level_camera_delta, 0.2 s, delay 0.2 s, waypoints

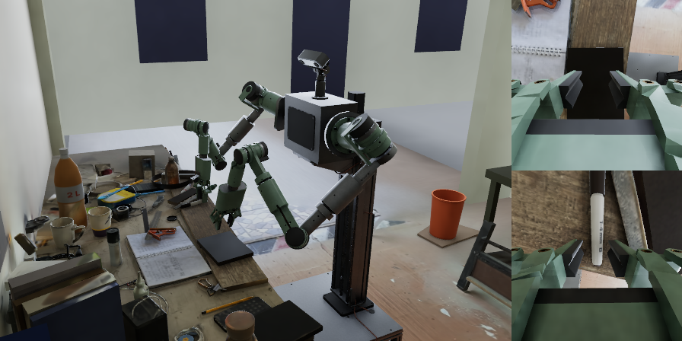R -247 829 1902, -6 100 -6, -58 1 81, 35. L -117 751 1484, -21 91 36, 87 0 49, 38. Base. Head 0 45. Camera 870, 0 34 94, 100 0 0

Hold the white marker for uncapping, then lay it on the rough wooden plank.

R500508501500499500465 L499500499500500500502 B500500500 E500496
